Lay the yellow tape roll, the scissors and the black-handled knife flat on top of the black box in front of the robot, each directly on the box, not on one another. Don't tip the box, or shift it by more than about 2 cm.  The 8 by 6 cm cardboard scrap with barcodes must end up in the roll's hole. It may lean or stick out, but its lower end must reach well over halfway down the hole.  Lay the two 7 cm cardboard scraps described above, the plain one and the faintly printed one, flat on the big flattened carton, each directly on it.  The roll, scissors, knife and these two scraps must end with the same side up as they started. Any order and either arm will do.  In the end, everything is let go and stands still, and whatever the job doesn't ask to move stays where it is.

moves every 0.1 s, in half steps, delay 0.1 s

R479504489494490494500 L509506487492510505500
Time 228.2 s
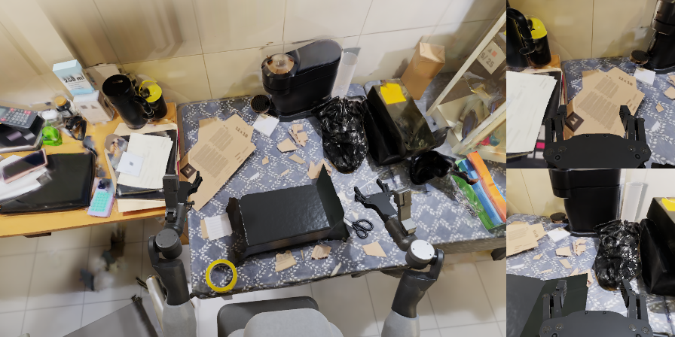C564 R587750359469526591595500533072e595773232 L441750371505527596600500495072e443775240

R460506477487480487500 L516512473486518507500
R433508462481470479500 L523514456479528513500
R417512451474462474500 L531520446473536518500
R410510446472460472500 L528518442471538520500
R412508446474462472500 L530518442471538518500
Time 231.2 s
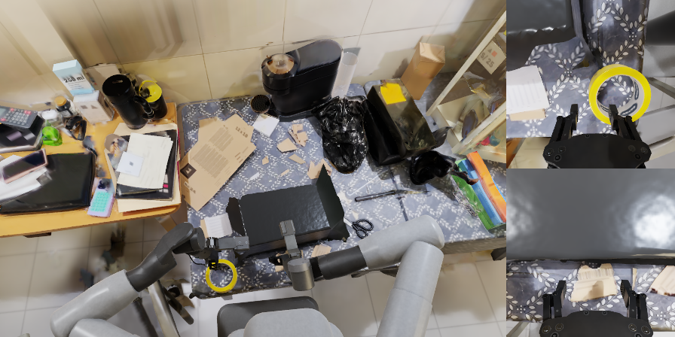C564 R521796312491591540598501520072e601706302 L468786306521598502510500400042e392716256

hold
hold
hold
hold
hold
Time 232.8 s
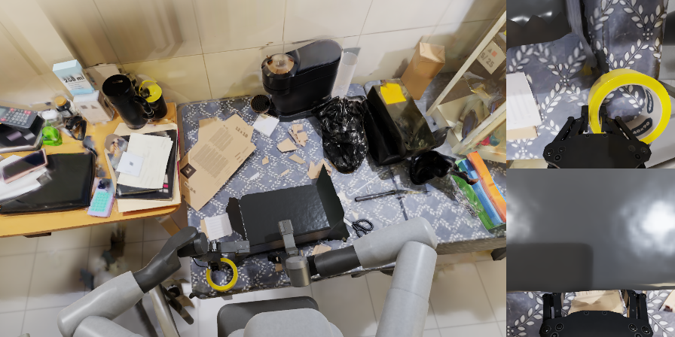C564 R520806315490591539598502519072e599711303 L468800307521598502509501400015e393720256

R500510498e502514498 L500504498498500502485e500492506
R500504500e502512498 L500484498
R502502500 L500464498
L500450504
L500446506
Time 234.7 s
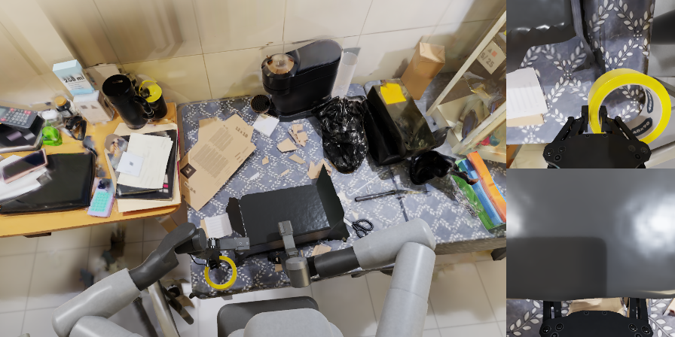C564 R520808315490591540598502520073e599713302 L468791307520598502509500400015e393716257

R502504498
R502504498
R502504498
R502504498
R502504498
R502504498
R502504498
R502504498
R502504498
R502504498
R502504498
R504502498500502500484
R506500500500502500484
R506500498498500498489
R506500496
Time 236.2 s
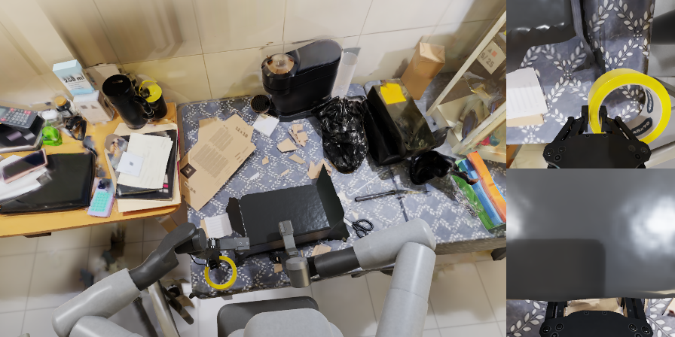C564 R520808316490591540598502519059e599713302 L468791307520598502509500400015e393716257

R503500484498496498500
R500502474500492500500
R498502466500490500500
R498502464498490500500
R498502474498494498500 Le498488500
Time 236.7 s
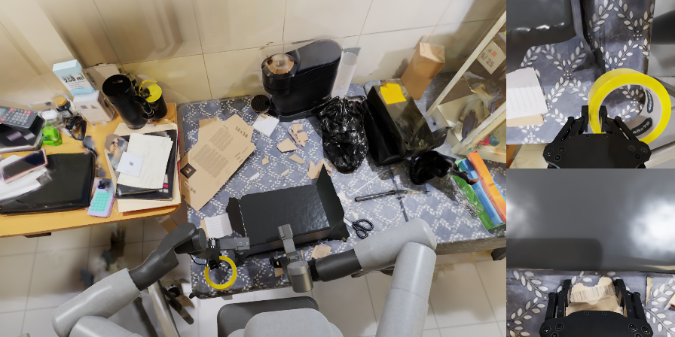C564 R520808312488591540597502524059e599713302 L468791307520598502509500400015e393715257

R501502486 Le498488500
R502498496 L494468506
R502494498 L491438509
R502470504494484496514 L493400520
R501448510490470495514 L500378528
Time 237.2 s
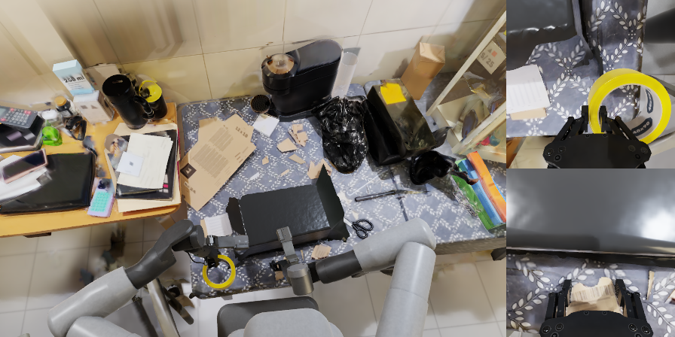C564 R520807309488592537596501528061e600712302 L467782307520598500509498400015e393711258

R525456518488486499509 L529388552e525430548
R553480513486504501500 L555410569e545430573
R592494504486510497500e592498438 L574454583
R618494500486508495500e607502415 L590488588
R628496500488508495500 L600506586
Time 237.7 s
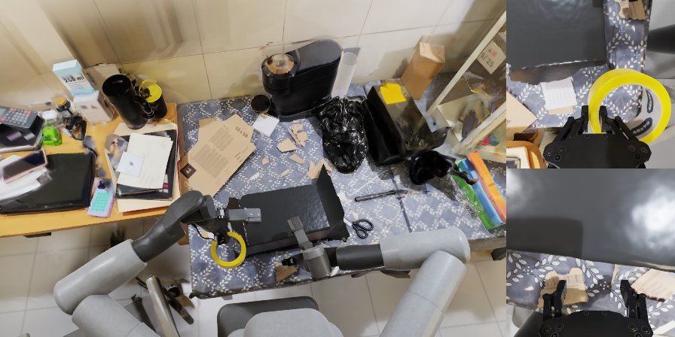C564 R535801311489597524594502534072e615705292 L479762322520598502509500400015e403699272

R626494502489506493500 L600510586500498498490
R628494502489504487500 L594514584e601478570
R629494510489502485500 L590520582e606474559
R628494522491500485500e541508425 L548530557
R628492528493500486500e533512430 L520540527
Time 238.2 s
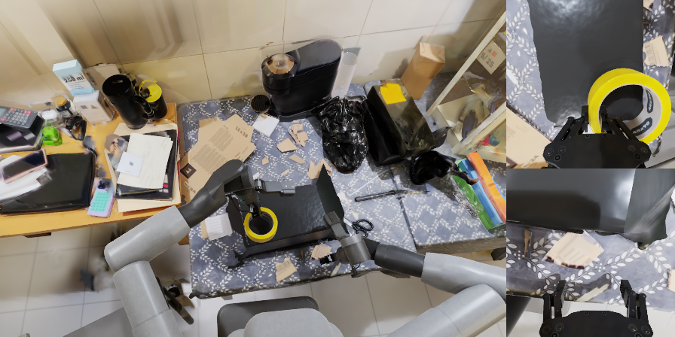C564 R568801311500599512594496533072e634703269 L503765342522598502509500400015e426697291

R626492534500498496500 L501540508
R627492538504496504500 L498534502e504496502
R608494533515496513500 L496518502e504482500
R584494531524494523500 L492504507
R545496513513496515500 L492502507
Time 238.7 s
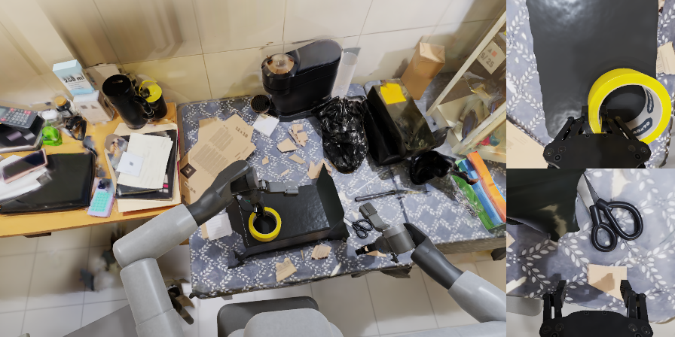C564 R598800319496598517592497538072e641705248 L505772343522597501509499400015e429698292

R520498505504500504500 L492502507
R502496504 L492502507
R500496504 L492502507
R498496504 L494502504
R498498502 L496502504
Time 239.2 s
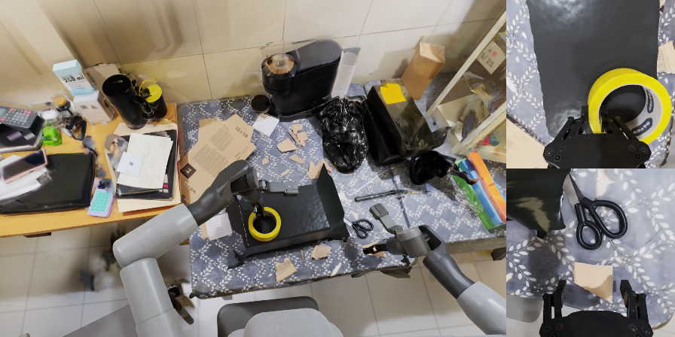C564 R602800320492598520592499539072e642706241 L505772344522598501509499400015e429698292

L496502502
L498502502
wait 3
R500510500 L498498502500500500525
R500520500 L498496502500500500525
R502528496500502500500 L500474500500500500520
R502528496 L504452496500500498505
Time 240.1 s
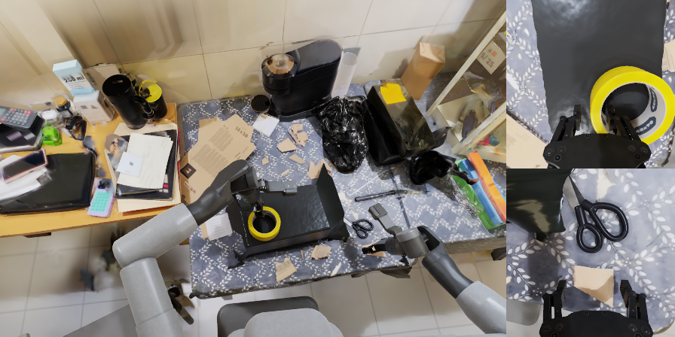C564 R601802321492597522592499539072e642706242 L504772345521598502510500401036e429697292

R502524496 L515430489500496496526
R502520496 L527416482502494494526e501444488
R502520498 L565452458505480486516e490502497
R502520498 L592496438511466481500
R502516498 L612526400504466474500
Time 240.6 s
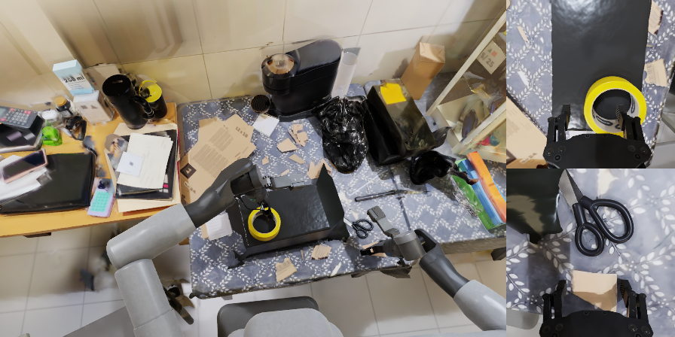C564 R601807320492597522592499538072e642706244 L511759341526596510523504403063e429691291

R502512496 L617528396510458473500
R504512494 L632538371510448471500e523520513
R500500500500500500500 L500500500500500500500
R500500500 L500500500500500500500
L509492507504492494500
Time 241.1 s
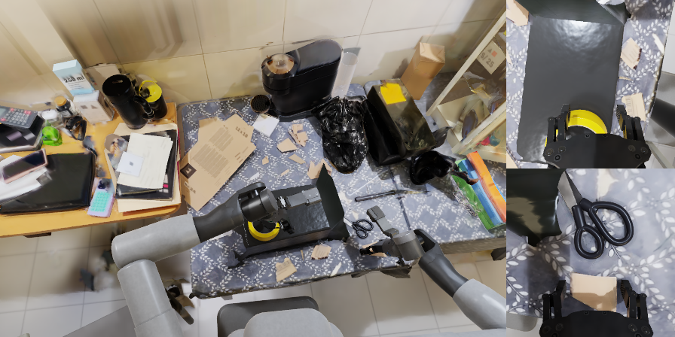C564 R601807321492597523592498539073e642706244 L525762334535592518533506406063e429695292

L521500481498502494500
L507496491
L506496494
R502504494498502500500 L597540393500456476500
R503504490496502500500 L689584291501412454500
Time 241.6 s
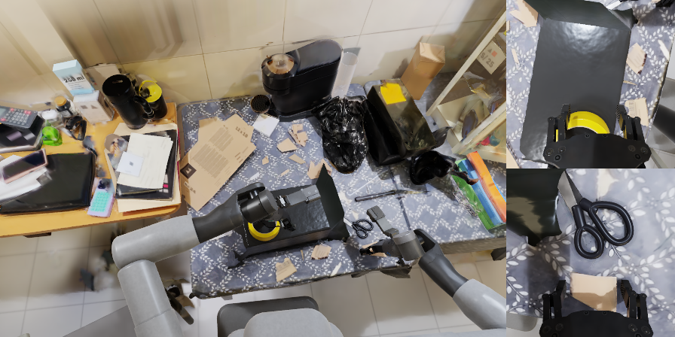C564 R601807321492597523592498538073e642706244 L527761334538590521536506407063e430699292

R503504490 L677620292497404456500e629622538
R503504492 L624652309488400465500e638638529
R503504492 L565676355483402479500e637642513
R503504492 L531680398483418491500e628636496
R504504494 L519644451492442501500e609602487
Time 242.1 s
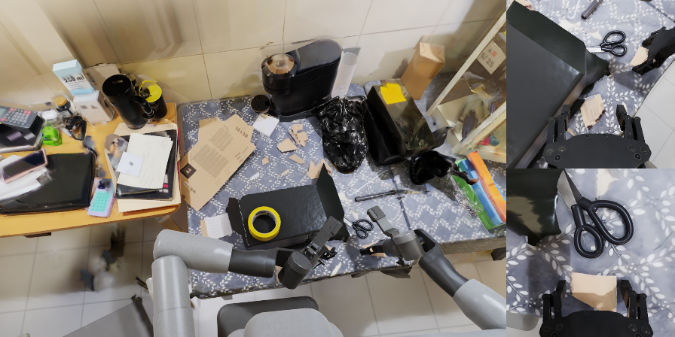C564 R601807321492597522592499538073e642706244 L555781315543576549578496438063e447716297

R502504494 L518592497500468506500
R502504494 L509536519504484504500
R502504494 L506512500
R502504494 L504500498
R502504494 L504500498
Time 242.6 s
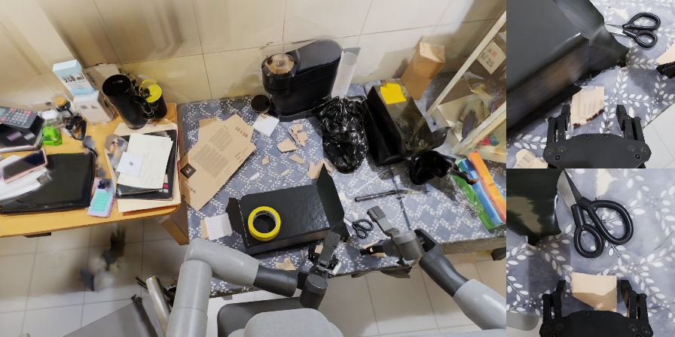C564 R601807321492597522593499538073e642706244 L557797314530576557590498457063e462729294

R502504494
R502504494 L504498496
R502504494
R502504494
R502504494
R502504494
R502504494
R502504494
R502504494
R502504494498500498495 L498512506
R502506496498500498495 L497524510
R502506496498500500490 L493532514
R500504494498500502490 L491532515500498504500
R497504492498500502490 L491526513
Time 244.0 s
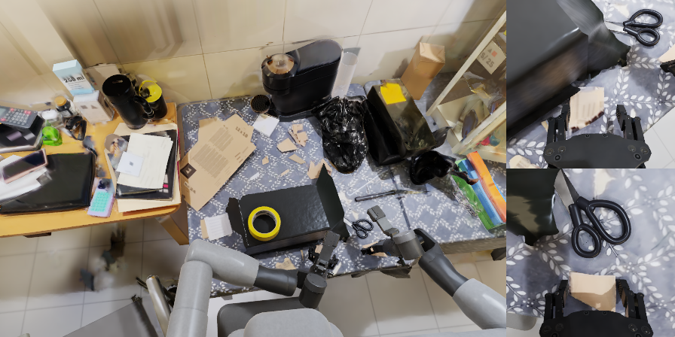C564 R602807321494597522592497538065e642706245 L558801315530577557590497456063e462730294

R495504492496500502490 L497518508
R493496490496500502490 L498516506
R493488490498500502495 L498516504e497520492
R494468496500500502495 L498514502e495520492
R496448504502500500495 L494512502
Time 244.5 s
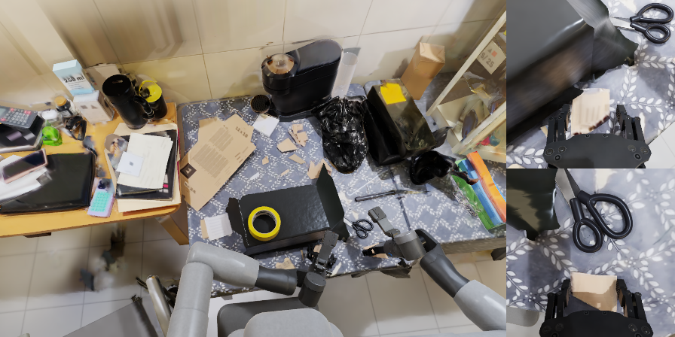C564 R602806319493598520593499538061e642706243 L558805316530577557590498456063e462733293

R497462508502500500505 L494508506
R497486508 L496508504
R498496504 L496506502
R498496504 L496504502
R498496504 L498502504
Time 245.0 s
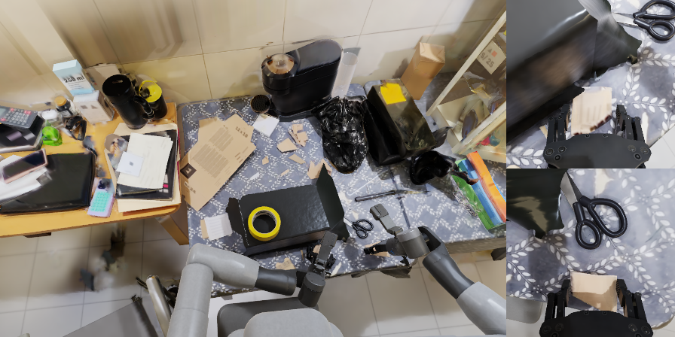C564 R602801319493598520593499537061e642706241 L557807316529577557590498457063e462734292

R498496504 L498502504
L496502502
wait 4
L498502502
L498506504
L500506502500500500495
L498506500500500500495
L496504500500500500490
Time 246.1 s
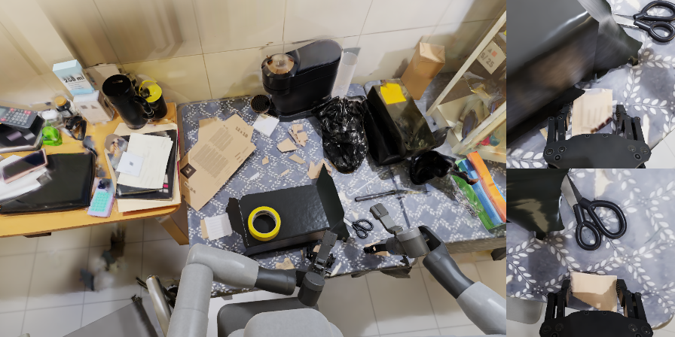C564 R602800320493598521593499537061e642706241 L558807317530576557590498457061e462734292

L496504500500500502490
L494506500500498502490
L494506500498498502490
L496506500498500502495
L496504500500500502495
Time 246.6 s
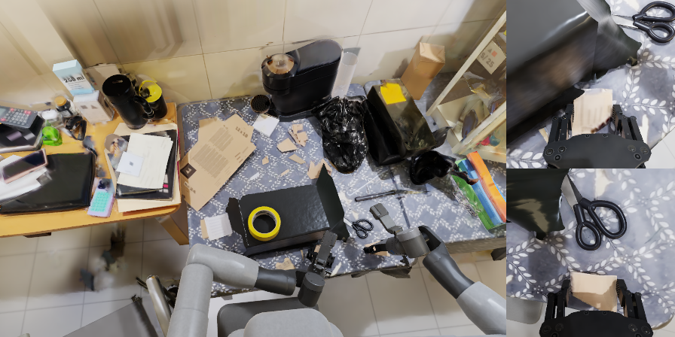C564 R602800320493598521593499538061e642706241 L558807317530576557590497457053e462734292

L496504500500500502495
L496506500500500502505
L496506500
L496504500
L495502492
L497502486
L501500480
L504498476e501518492
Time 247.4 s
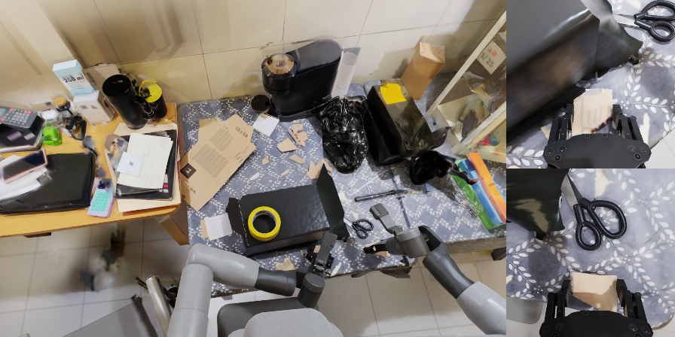C564 R602800320493598521593499538061e642706241 L557807316529576558590498457053e462735292

L508470471e500512494
L508442469
L511452485
L508478499
L504492502
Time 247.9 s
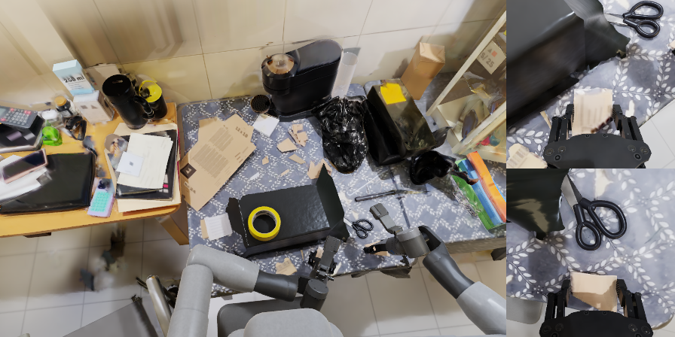C564 R602800320493598521593499538061e642706241 L557801311528577557590499457053e462735292

L504492502
L504492502
L504492500
L504494500
L502496500
L502498500
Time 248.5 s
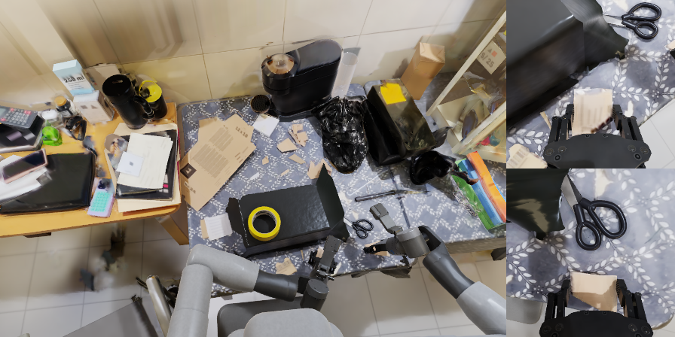C564 R602800320493598521593499538061e642706242 L558800311529577557590498457053e461734292

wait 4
L492458497498508496500
L484416493494518494500
R496482506486488493500 L476368504496524494500
R493464514471474486500 L474342508498528494500
R492434529475460492500 L456346539500520496500
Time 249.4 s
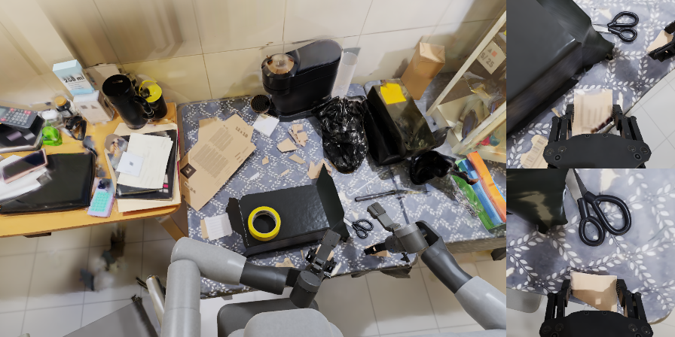C564 R601798319495599512590500544061e642705246 L554781309538579548583494444053e451725295

R502418524480452497500 L436366566502510498500
R513402513484446501500e480422531 L416418602502496502500e413428488
R513388509486440507500e489448509 L406462620502486506500e425450481
R500384506495434514500e497472490 L398488633503480508500
R492380503501426518500e503486480 L400496629501480508500
